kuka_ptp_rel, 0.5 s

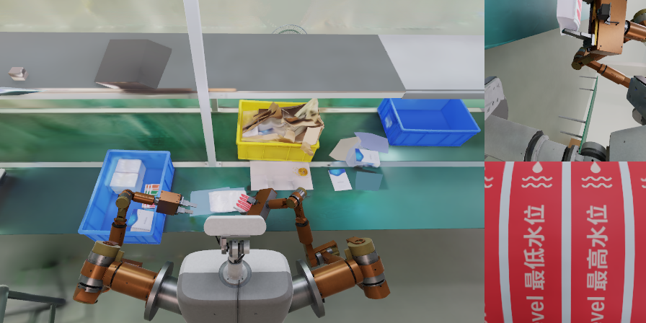R joints 143 -93 -93 -114 35 103 -21, 370 -57 174, 28 62 -74, 89 -44 -4, 78. L joints 48 83 -93 -117 -81 91 -47, 326 192 248, -9 -94 -33, -4 -32 94, 77. Camera -162 -3 1380, 55 -3 -84, -2 -100 2

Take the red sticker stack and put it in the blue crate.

R: PTP_REL {A1 6.76, A2 -8.65, A3 -9.52, A4 7.57, A5 -0.06, A6 -3.27, A7 -3.33}
R: GRIP(36.5)
L: PTP_REL {A1 0.09, A2 -0.32, A3 0.20, A4 0.01, A5 -0.15, A6 -0.29, A7 0.02}
L: GRIP(76.4)
